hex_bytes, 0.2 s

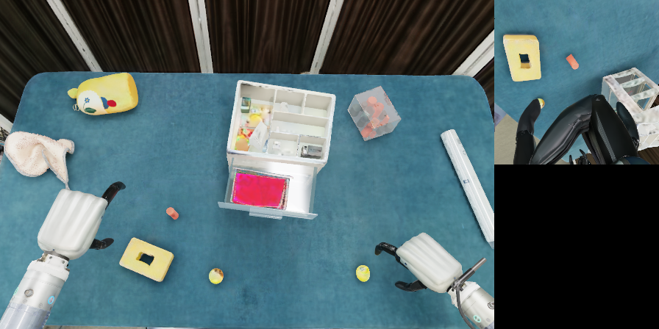R 316 773 51, -59 77 -25, -50 -10 86, 66, tips -31 88 123, -43 141 135, -38 81 81, -50 80 67, -57 81 48. L -255 642 141, 45 86 23, 22 -36 91, 95, tips 21 73 137, 31 154 143, 32 78 86, 43 79 71, 57 78 60. Camera 863, 0 93 36, 100 0 0

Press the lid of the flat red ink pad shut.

81A85198799888375271B8098137EE7FE7E47FF80080080080080080080080080064D9B49099668758BC000800800800800800800800800800800800800800800800
